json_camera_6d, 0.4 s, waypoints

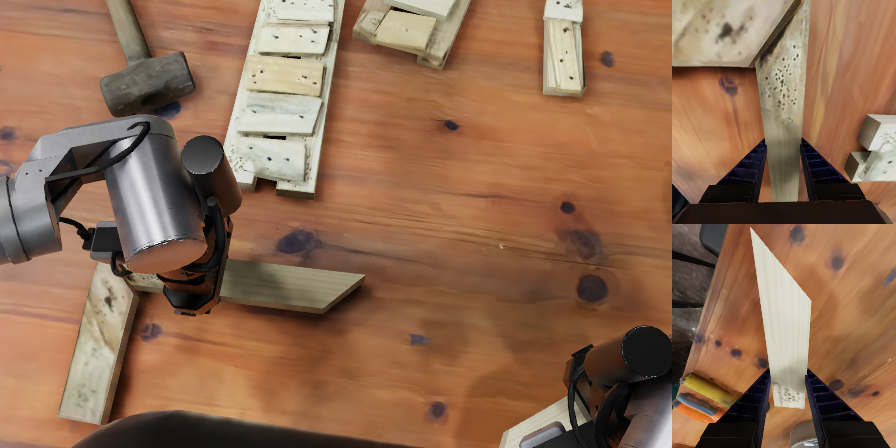R 270 199 777, 0 32 95, -46 -84 29, 45. L -141 65 864, 0 32 95, 14 -94 32, 46. Camera 863, 0 -32 -95
{"right": {"position": [0.270, 0.199, 0.777], "rotation": [-0.887, 0.437, -0.148, -0.461, -0.840, 0.285], "gripper": 0.045}, "left": {"position": [-0.141, 0.065, 0.864], "rotation": [-0.990, -0.131, 0.047, 0.140, -0.937, 0.319], "gripper": 0.046}}

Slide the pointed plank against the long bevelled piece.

{"right": {"position": [0.271, 0.199, 0.777], "rotation": [-0.887, 0.436, -0.148, -0.461, -0.840, 0.285], "gripper": 0.000}, "left": {"position": [-0.146, 0.070, 0.865], "rotation": [-0.991, -0.128, 0.045, 0.136, -0.937, 0.321], "gripper": 0.000}}
